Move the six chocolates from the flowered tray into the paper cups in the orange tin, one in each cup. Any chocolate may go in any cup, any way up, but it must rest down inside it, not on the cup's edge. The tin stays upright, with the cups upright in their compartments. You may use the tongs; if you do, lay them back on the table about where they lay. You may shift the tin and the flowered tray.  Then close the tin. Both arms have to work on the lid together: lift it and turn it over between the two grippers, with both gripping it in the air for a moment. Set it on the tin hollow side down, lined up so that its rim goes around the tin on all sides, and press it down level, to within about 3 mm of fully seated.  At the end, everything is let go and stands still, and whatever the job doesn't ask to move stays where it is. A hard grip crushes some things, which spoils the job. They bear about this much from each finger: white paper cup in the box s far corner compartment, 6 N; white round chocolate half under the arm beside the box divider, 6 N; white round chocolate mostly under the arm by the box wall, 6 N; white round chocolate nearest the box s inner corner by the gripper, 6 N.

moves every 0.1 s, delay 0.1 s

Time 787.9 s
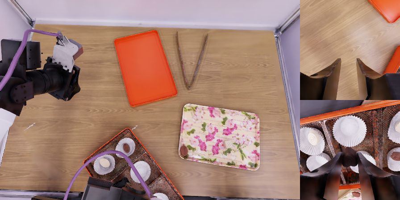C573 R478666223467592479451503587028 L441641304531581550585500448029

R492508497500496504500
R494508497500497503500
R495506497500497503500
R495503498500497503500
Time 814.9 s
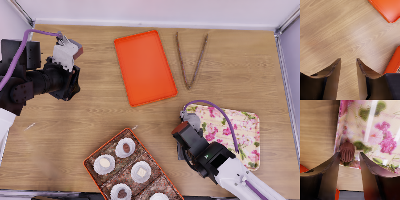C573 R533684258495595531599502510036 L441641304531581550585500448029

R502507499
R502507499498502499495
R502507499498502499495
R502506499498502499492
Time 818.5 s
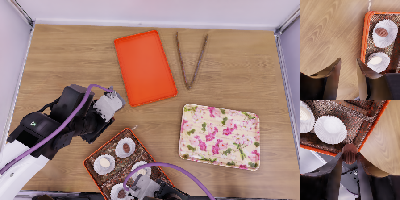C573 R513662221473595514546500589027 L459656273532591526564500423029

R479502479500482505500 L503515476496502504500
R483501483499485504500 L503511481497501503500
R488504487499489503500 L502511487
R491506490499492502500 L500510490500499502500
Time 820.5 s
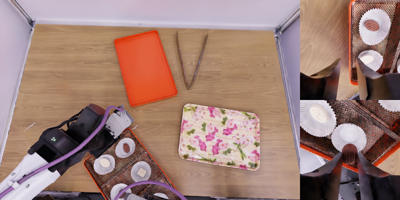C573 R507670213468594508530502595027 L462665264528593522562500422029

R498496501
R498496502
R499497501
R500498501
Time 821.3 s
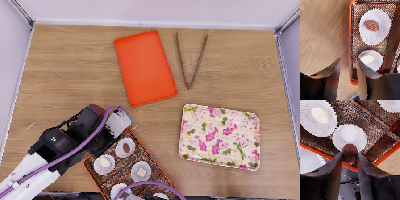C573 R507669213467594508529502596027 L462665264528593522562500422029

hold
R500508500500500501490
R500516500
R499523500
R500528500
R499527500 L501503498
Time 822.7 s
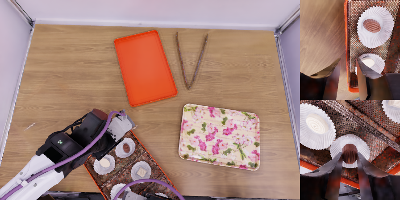C573 R505678213465593509529502596026 L462672262528593522561500421029

R505512499 L502510503
R506513499 L502508503
R505511499 L501507502
R502506499500500498514 L501505501498500501492
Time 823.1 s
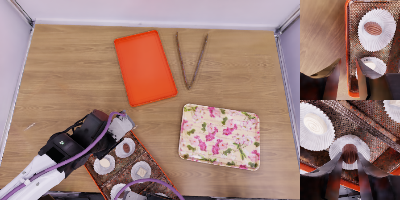C573 R506680213467594508529502596026 L462673263529593523561500421029

R499501500500500500510 L500505501498500501492
R499499500500500500508 L500505500498500501484
L500504500498500501486
L500503501499500500488
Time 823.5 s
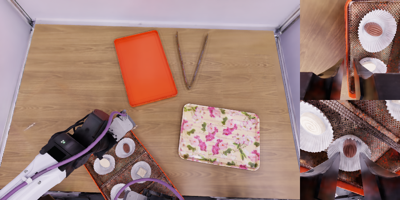C573 R506681213467594508529502596036 L462674263528593522561500421010

L501501501499500500492
hold
hold
hold
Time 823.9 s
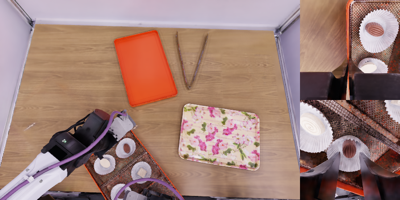C573 R506681213467594508529502596036 L462674263528593522561500421002

hold
R501489499
R502481499
R502475499
R502473500
R503475499
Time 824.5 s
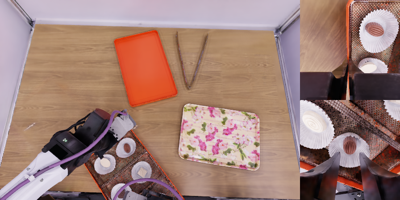C573 R506677213468594508529502596036 L462674263528593521561500421002

R504479499
R504482499
R503483500
R502483500
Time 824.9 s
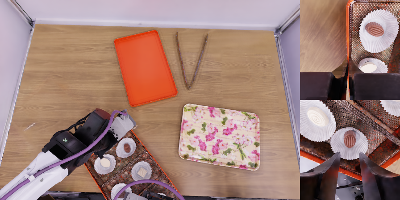C573 R507673213469595508529502596036 L462674263528593521561500421002

R501482500
R501484499
R500487499
R500490500
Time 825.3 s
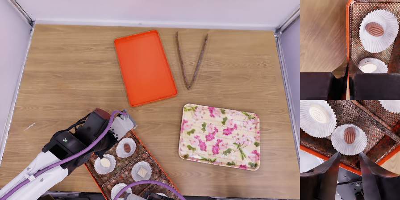C573 R508670213469595508529502596036 L462674263528593521561500421002

R499491500
R499491500
R498491500501500503500
R498492500501500503500
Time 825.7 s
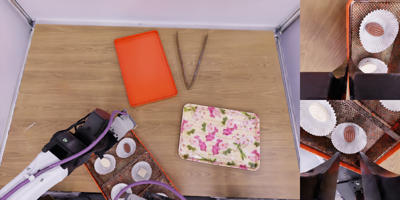C573 R508669213469595508529502596036 L462674263528593521561500421002

R498495500
R499498500
hold
hold
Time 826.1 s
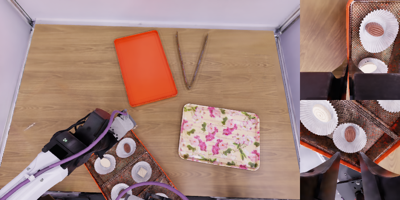C573 R507668213467594508529502596036 L462674263528593521561499421002

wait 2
R499489506501500500514 L497500502
R497476510501501500514 L495500505
R494465517502502501511 L490500512
R495462521503502502500 L485500519
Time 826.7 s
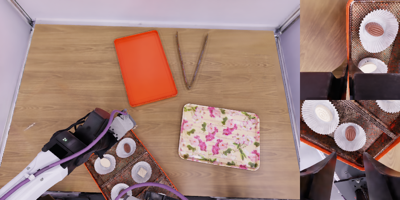C573 R505661214464593509530502596050 L462674263529593520560498420002

R498468527506504503500 L478500528
R499473530508506504500 L475500533
R497476533511509508500 L473500536503500502499
R493474536514511512500 L472500536503501502499
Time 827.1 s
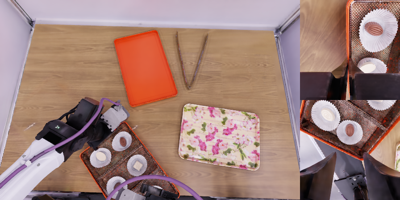C573 R503652221460590516535499594050 L456674271530593519562496422002

R490474539516512516500 L471500537503501502499
R485474541517513519500 L470500537503501503499
R483475543518515520500 L470500537503502503499
R483479543518515519500 L471500536503502503499
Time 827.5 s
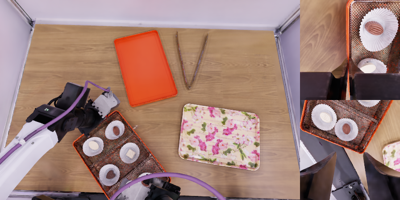C573 R500643230448579533545493589050 L449674282531593519562496422002

R484481542517516519500 L470500536503502503499
R484480543517517519500 L470500535503501503499
R484478543517517521500 L469500535502501503499
R483475544518517522500 L469500535502501503499
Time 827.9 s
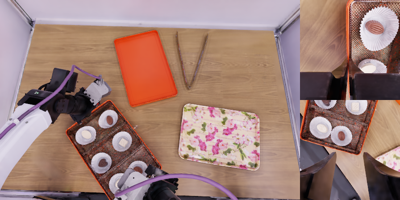C573 R495639240442565550557488581050 L442674292531593520562496421002

R484474544518517522500 L469500534502501503499
R484472544518517523500 L470500533502501503499
R485471544518517523500 L472500529502501503499
R486471544519517523500 L474500527501501503499
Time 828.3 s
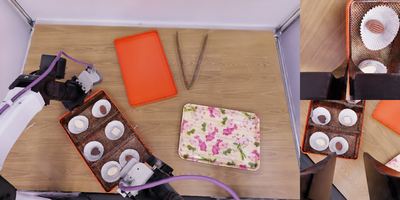C573 R490632250440545566570489571050 L434674302531593520561497421002

R486472544519517522500 L476500522501501503499
R486474544519517521500 L478500520501500503499
R487476543518516519500 L481500515501500503499
R490476541518516519500 L483500513501500503499
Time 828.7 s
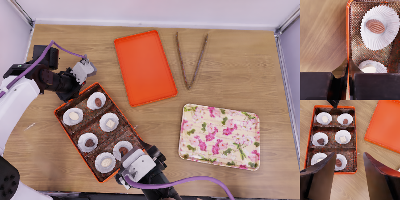C573 R485625261443522579580494559050 L429674309531593521561497421002

R495482530514512515500 L486500509501500503499
R499488520509508510500 L488500505501499503499
R502494512506505505500 L490500503501499503527
R503499509504504503500 L490500502501499503527
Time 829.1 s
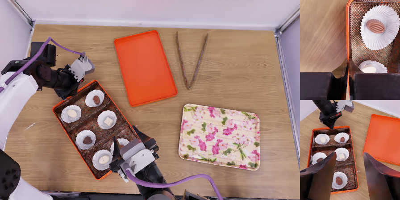C573 R483620267448508585585499552050 L428674310531593521560497420005

R503503507502503501500 L491500502501499503523
R502506507 L491499503501499503500
R502508506 L492497504502499503500
R501508504 L493497504502499503500
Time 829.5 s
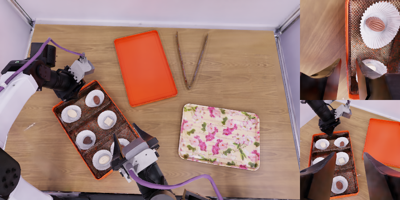C573 R483620268450505586587499550050 L427675309531593519560496420028

R500505501 L495497504502499503500
L496485504502499502500
L498472503
L504462506503495500500
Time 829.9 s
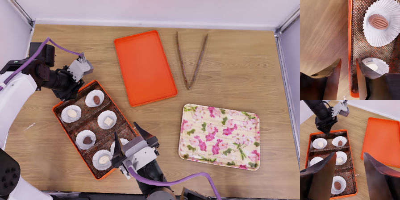C573 R483621269450505587587498550050 L426673310529594520561498421028

L510458506503490500500
L518468507504483499500
L524477508504477498500
L531484511506474497500
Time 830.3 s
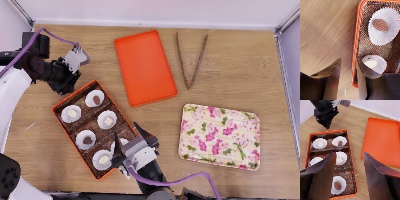C573 R483621269450505587587499550050 L428666313526594524569499428028

L532486517509472496500
L531486522511470496500
L530488522512469496500
L530490521511468496500
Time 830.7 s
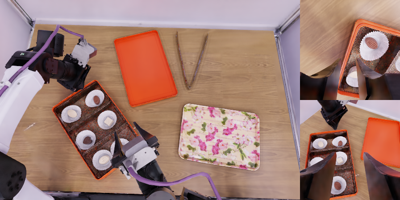C573 R483621269450505587587498550050 L437665317520592534584501446028

L530491521511468496500
L529493521511468496500
L529495523511468496500
L529497525511467496500
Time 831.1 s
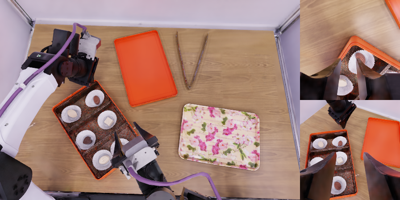C573 R483621269450505587587498550050 L446664321511589544595504469028

L530498527511467495500
L531498529512467495500
L532497529512467495500
L534500530512469496500
